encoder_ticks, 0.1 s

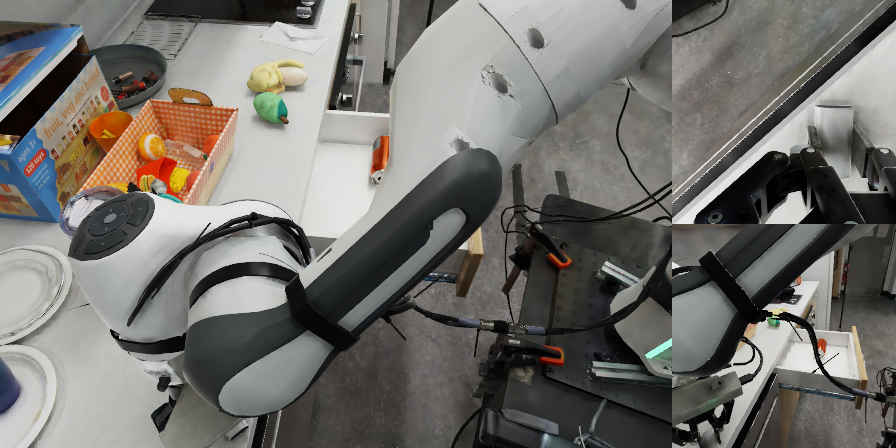R joints 28 39 11 -88 0 123 62, 540 429 206, -13 6 -99, 43 90 0, 28. Camera 341 538 809, 26 -58 -77, -91 -40 0
2362,2494,2170,1045,2047,3448,2755,28

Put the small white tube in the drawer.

2361,2483,2172,1049,2048,3432,2755,0
